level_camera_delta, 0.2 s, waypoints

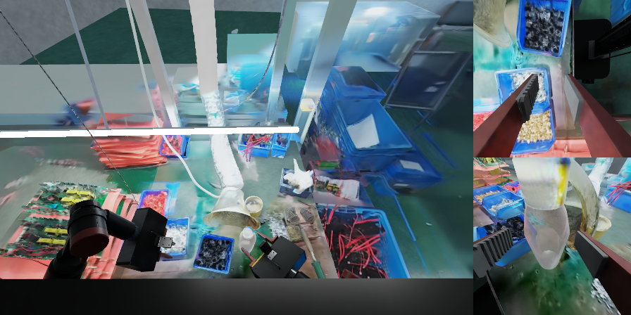R 54 687 191, -61 46 64, 73 1 69, 70. L -211 647 159, 31 95 -1, -3 1 -100, 30. Base. Camera 817, 0 77 64, 100 0 0

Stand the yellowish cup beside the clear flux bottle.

R508482492499500500500 L500500500500500500501 B500500500
